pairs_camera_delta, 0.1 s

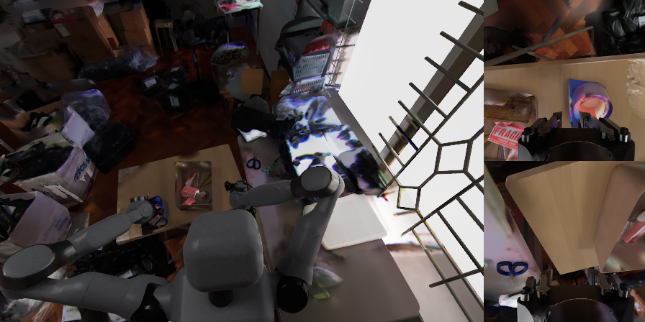R -49 112 1237, -16 -17 97, -99 0 -16, 51. L -425 271 1191, -8 24 97, -97 19 -12, 25. Camera 1223, -2 -62 -78

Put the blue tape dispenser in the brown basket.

R: rotation rx=-0.1 ry=+0.0 rz=+0.1 grip=-1 | L: position x=-1 y=+8 z=+3 rotation rx=-0.1 ry=+0.1 rz=+0.0 grip=-1
